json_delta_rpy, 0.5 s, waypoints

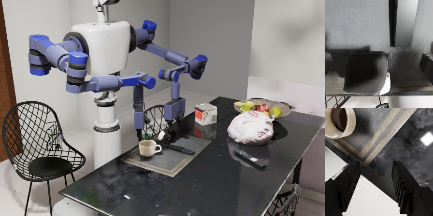R 353 -154 182, -8 9 -99, 65 -75 -12, 29. L 369 145 111, 1 -1 -100, 1 -100 1, 82. Camera 1347 -1410 891, -53 78 -34, 83 56 0

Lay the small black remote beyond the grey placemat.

{"right": {"position": {"x": -0.9, "y": 2.5, "z": 0.1}, "rotation": {"roll": 0.2, "pitch": -0.4, "yaw": 0.1}, "grip": 0.36}, "left": {"position": {"x": 67.9, "y": -39.6, "z": -34.4}, "rotation": {"roll": 0.2, "pitch": 0.8, "yaw": 2.4}}}
